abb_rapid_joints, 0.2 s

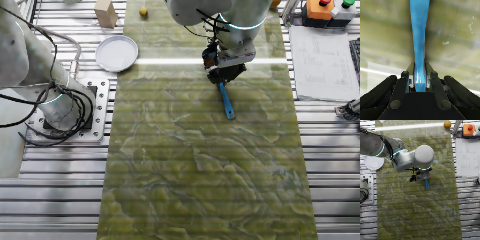R joints 22 -28 1 128 0 66 99, 490 89 16, 0 0 -100, -97 -24 0, 15. Camera 362 -314 721, -1 36 -93, 100 1 -1
MoveAbsJ [21.9,-28.1,1.0,128.3,0.0,66.3,99.1], vmax, fine, tool0;
g_MoveTo 14.7;

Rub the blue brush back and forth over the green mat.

MoveAbsJ [21.8,-26.9,1.2,128.3,0.1,65.0,99.0], vmax, fine, tool0;
g_MoveTo 0.0;
